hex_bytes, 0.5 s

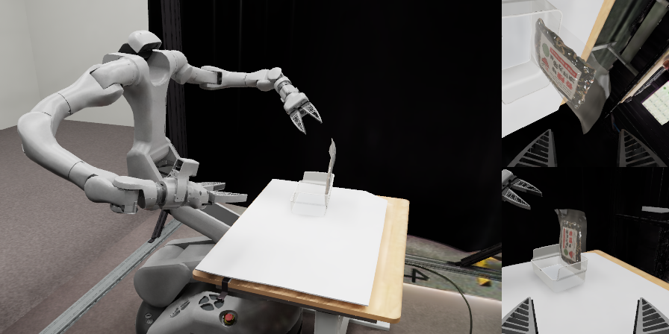R -56 523 1218, 76 24 60, 62 1 -79, 99. L 239 446 1702, 35 41 -84, 81 -59 5, 64. Camera 737, 0 34 94, 100 0 0

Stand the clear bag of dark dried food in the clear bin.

8008008008008008002B47ED7DE7BA7E28167B075E
